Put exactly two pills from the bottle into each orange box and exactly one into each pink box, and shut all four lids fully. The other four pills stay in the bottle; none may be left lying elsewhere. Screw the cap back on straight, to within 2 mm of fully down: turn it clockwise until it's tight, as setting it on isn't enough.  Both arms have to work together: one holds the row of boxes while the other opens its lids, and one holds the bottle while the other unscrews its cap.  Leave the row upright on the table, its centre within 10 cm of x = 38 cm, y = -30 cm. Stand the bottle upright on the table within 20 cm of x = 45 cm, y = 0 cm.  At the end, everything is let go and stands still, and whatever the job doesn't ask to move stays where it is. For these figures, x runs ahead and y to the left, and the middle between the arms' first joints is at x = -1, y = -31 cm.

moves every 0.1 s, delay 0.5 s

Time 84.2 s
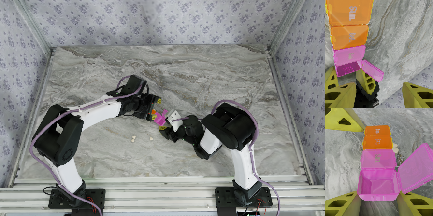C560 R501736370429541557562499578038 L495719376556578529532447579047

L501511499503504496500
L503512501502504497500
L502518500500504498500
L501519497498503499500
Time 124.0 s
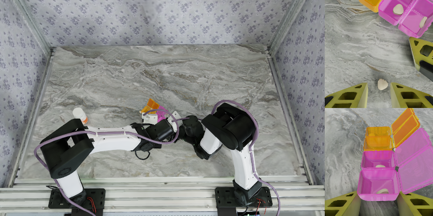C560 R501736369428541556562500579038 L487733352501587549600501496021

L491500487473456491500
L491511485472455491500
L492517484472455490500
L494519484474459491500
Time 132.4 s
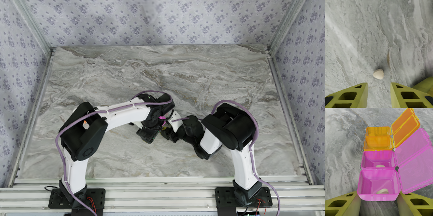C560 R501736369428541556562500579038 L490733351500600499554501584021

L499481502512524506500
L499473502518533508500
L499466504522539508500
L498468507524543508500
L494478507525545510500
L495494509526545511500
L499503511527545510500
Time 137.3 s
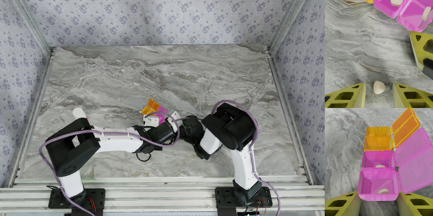C560 R501736369428541556562500579038 L489737352502587549600501494021

L499493499
L500486500
L500467506495495498490
L502449513493490495490
L503437527487482491490
L499434533482476489490
L493456536475471488490
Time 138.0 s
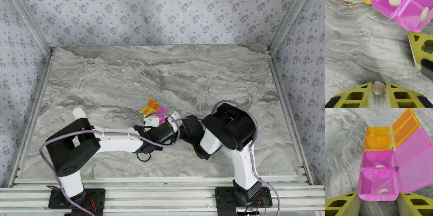C560 R501736369428541556562500579038 L489737352502587549600501494011

L489486533468469489490
L488523523466471491490
L492538517467474491490
L498536505476481492490
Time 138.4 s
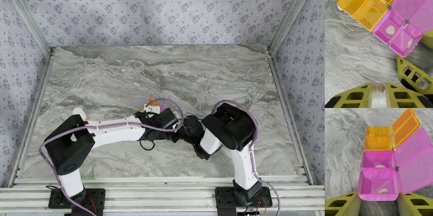C560 R501736369428541556562500579038 L491724359501590544600497505011

L505527501484487492490
L507513496491493493490
L508505498495496493490
L507498500498497494490
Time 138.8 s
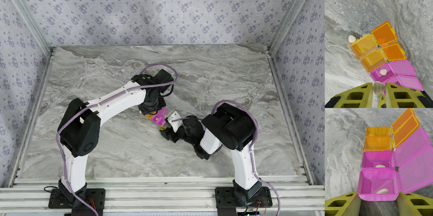C560 R501736369428541556562500579038 L489720377500597523592491538011

L506496502499498494490
L505496502499498495490
L504496502499498495490
L504496502499498495490
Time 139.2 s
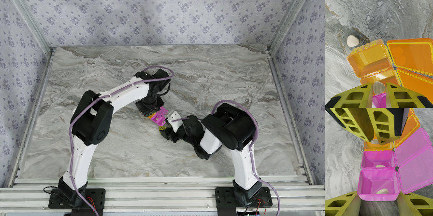C560 R501736369428541556562500579038 L488731378500600507586496551011

L504496502499499495490
L503497502499499496490
L503497502
L502497501
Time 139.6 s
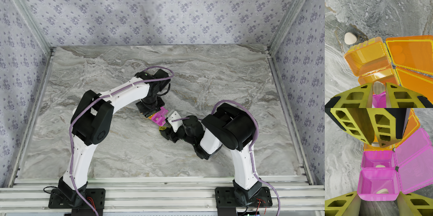C560 R501736369428541556562500579038 L489731378501600507586496552011

L502497501
L502497502
L501497502
L501497502
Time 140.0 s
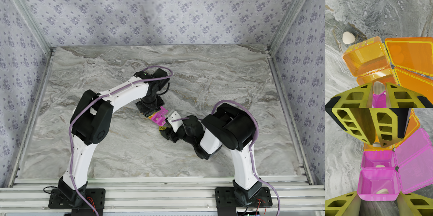C560 R501736369428541556562500579038 L489731378504600505585494553011

L500498501
hold
hold
hold
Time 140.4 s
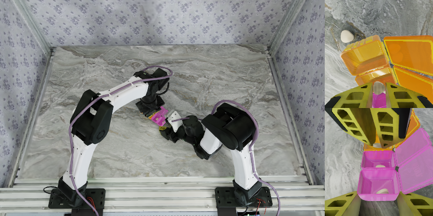C560 R501736369428541556562500579038 L489731378505600505585493553011

L499499500500500501514
L499500499500500501511
L498500499500500501509
L498501498
L498501498
L498501498
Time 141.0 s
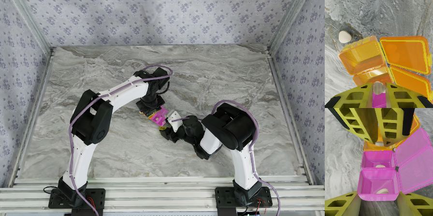C560 R501736369428541556562500579038 L490731378506600505585492553011

L497495497
L496488497
L492480498
L488471500499499501500
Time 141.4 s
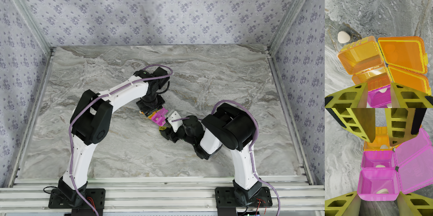C560 R501736369428541556562500579038 L490730379506600506585492553021

R501500498 L483471504499499501500
R501499495 L478472507498499502500
R502497490500498500490 L475479507497500503500
R504496484 L475483508497501503500
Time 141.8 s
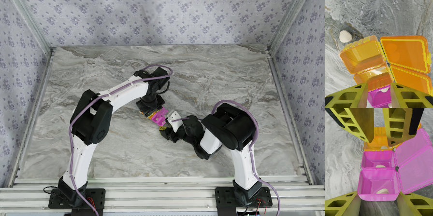C560 R501736369428541556562500579038 L490730378505600505585493553021

R505494477500496500490 L478492505496502503500
R503493474500495500490 L480499503496503503500
R501492471501494501490 L486507500496503503500
R499492469501493502490 L491513499496504503500
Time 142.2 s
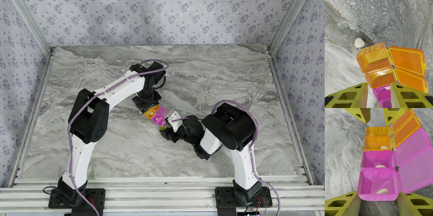C560 R501736369428541556562500579038 L485725381504600503582495556021

R496492468501492502490 L495518498497504503500
R493492467502491503490 L497523497497504503500
R489493467502491503490 L497525497497503502500
R486494468502491503490 L497528497498503502500
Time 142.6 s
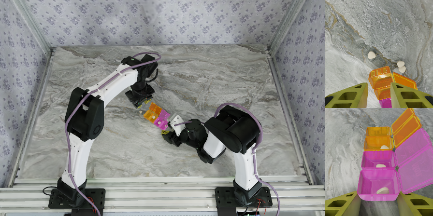C560 R504736364429544555560499580038 L479721384503600502581497558021

R486496473501493503490 L497528498498503502500
R488498478501495503490 L498527499499503501500
R491499485501497503490 L499523500499503501500
R493500490501498503490 L499520499499503501500
